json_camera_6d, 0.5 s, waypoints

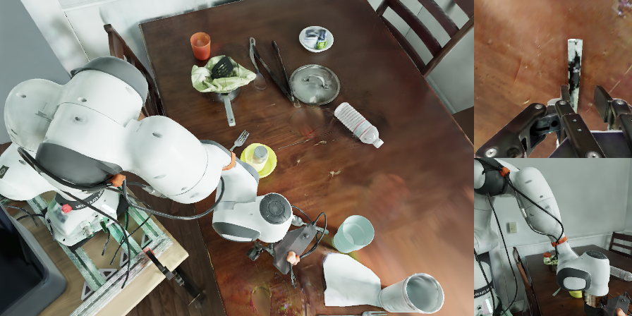R 77 262 1056, -1 45 89, -63 69 -36, 32. Camera 1088, 0 -44 -90
{"arm": {"position": [0.077, 0.262, 1.056], "rotation": [0.779, 0.565, -0.272, -0.627, 0.692, -0.358], "gripper": 0.032}}

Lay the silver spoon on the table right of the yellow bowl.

{"arm": {"position": [0.085, 0.265, 1.064], "rotation": [0.777, 0.567, -0.274, -0.630, 0.696, -0.345], "gripper": 0.032}}
